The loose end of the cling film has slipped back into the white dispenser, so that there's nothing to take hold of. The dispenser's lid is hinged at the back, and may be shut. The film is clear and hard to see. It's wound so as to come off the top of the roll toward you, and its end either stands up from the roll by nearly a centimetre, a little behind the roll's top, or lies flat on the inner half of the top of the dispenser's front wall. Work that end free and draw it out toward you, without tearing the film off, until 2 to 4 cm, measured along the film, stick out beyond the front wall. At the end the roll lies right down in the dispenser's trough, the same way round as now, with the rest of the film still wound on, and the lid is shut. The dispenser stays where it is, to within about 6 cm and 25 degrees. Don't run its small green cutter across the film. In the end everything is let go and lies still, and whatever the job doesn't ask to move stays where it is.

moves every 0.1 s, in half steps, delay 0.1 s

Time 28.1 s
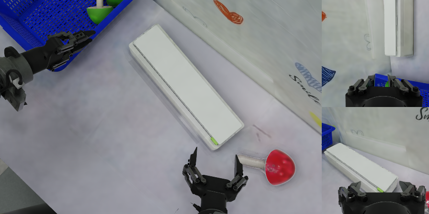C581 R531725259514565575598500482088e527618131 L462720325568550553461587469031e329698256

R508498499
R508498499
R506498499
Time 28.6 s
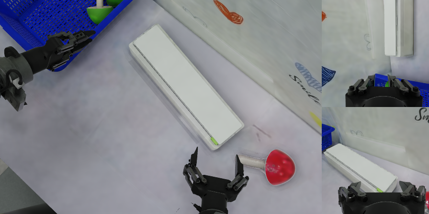C581 R532724259514565575598500482088e527618131 L462720325568550553461587469031e329698256

hold
hold
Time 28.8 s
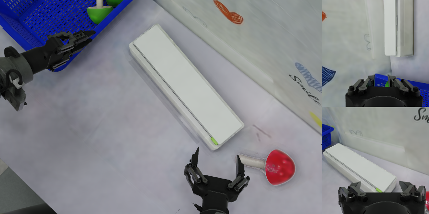C581 R532724259514565575598500481088e527618131 L462720325568550553461587469031e329698256

hold
hold
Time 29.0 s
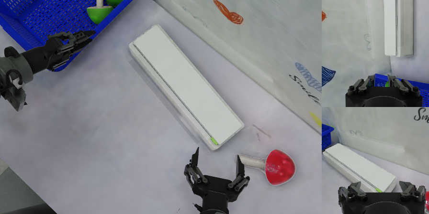C581 R532724259514565575598500481088e527618131 L462720325568550553461587469031e329698256

hold
hold
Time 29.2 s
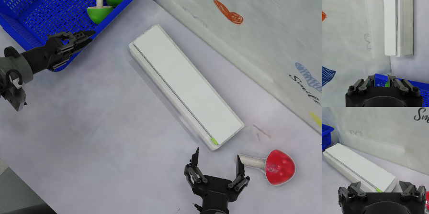C581 R532724259514565575598500481088e527618131 L462720325568550553461587469031e329698256

hold
hold
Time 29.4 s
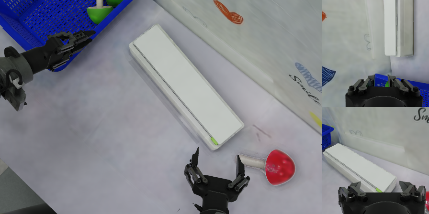C581 R532724259514565575598500481088e527618131 L462720325568550553461587469031e329698256

hold
hold
